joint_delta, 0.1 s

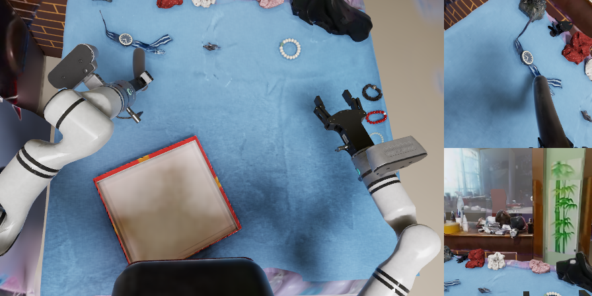R joints -10 122 -55 -104 -103 -59 117, 421 -337 223, 94 22 -26, 23 -97 0, 64. L joints -46 -112 101 84 158 75 -260, 496 79 127, 56 -20 -80, 45 -74 50, 25. Camera 142 1 851, 26 -14 -96, -4 -99 13

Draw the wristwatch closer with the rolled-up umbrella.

R485480465500514530508500 L449513467387470441528475
